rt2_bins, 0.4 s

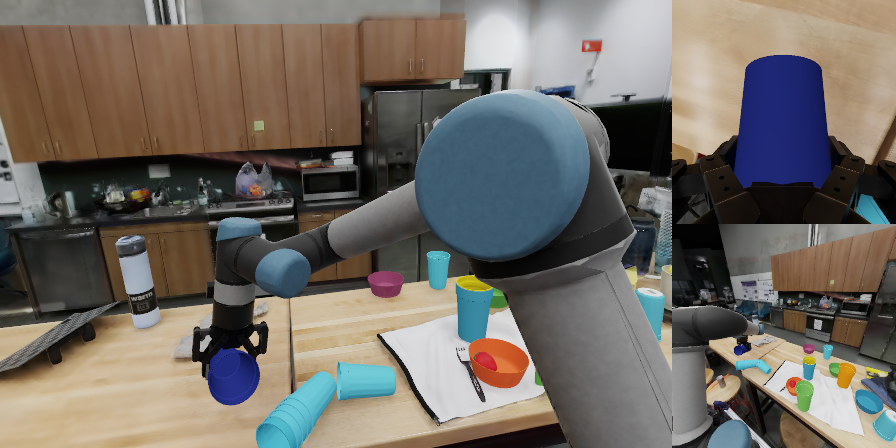R 464 507 93, -2 20 -98, 14 -97 -20, 71. Camera -152 428 540, 93 -24 -27, -26 -96 -6

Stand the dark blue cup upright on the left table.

0 144 126 140 138 204 73 162
